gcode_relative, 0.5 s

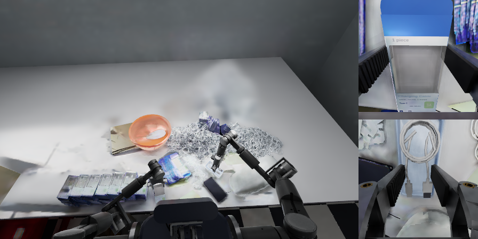R 524 -273 58, 0 0 -100, 73 -69 0, 39. L 434 146 9, 0 0 -100, 18 -98 0, 69. Camera -88 20 1280, 67 -3 -74, -6 -100 -1

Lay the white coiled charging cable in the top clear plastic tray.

T1 G91 G1 X-0.7 Y-0.2 Z-2.4 A0.0 B0.0 C0.0 S33.4
T2 G91 G1 X0.0 Y0.0 Z0.0 A0.0 B0.0 C0.0 S62.9
